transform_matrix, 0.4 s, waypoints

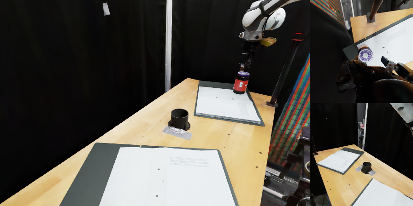R 545 -404 161, -3 0 -100, 10 99 0, 88. Camera 358 661 474, 55 -67 -50, -77 -63 -1
matrix: -0.995 0.100 -0.026 0.545 0.100 0.995 0.002 -0.404 0.026 -0.001 -1.000 0.161; gripper: 0.088

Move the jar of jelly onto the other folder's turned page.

matrix: -0.999 0.036 0.003 0.554 0.036 0.999 0.001 -0.418 -0.003 0.001 -1.000 0.160
